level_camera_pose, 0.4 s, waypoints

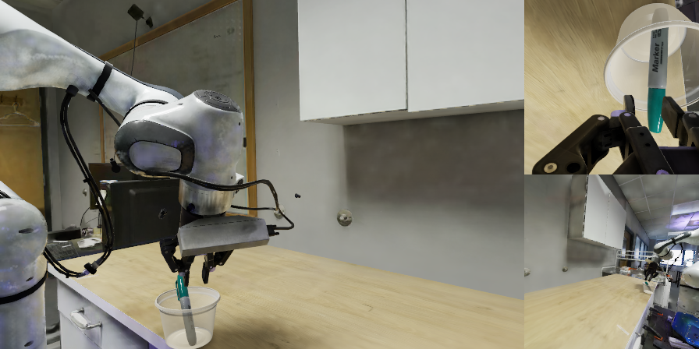R -128 217 657, -20 88 43, -91 0 -41, 32. Camera 327, 0 4 100, 100 2 0
R468554414480588543409500459032

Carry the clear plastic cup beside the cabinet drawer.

R480553416482598492410481462032
